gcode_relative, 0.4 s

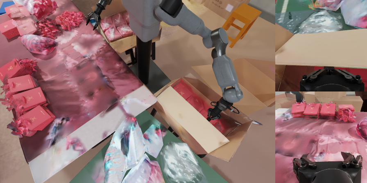R 301 -337 492, 80 20 -56, 24 -97 0, 89. L -29 772 252, 47 18 -86, 17 -98 -11, 0. Camera 502 707 1284, -22 -37 -90, -83 55 -2

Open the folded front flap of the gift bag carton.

T2 G91 G1 X51.6 Y5.4 Z58.6 A-1.9 B0.2 C-0.4 S0.0
